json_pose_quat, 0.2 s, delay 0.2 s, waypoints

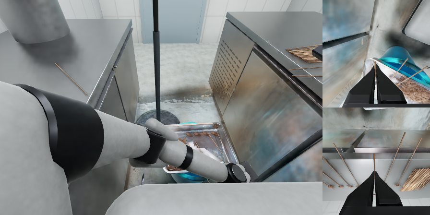R 447 -504 858, 1 -26 -97, 100 -1 2, 2. L 284 -272 449, 23 -37 -90, -27 87 -42, 1. Base. Camera 68 59 1094, 70 -1 -71, -1 -100 0
{"right": {"position": [0.447, -0.504, 0.858], "rotation": [0.099, 0.706, 0.696, -0.088], "gripper": 0.002}, "left": {"position": [0.284, -0.272, 0.449], "rotation": [0.088, -0.158, 0.962, -0.205], "gripper": 0.001}, "base": [0.000, 0.000, 0.000]}

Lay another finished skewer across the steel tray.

{"right": {"position": [0.447, -0.504, 0.859], "gripper": 0.000}, "left": {"position": [0.290, -0.262, 0.443], "rotation": [0.092, -0.161, 0.964, -0.191], "gripper": 0.000}, "base": [0.000, 0.000, 0.001]}
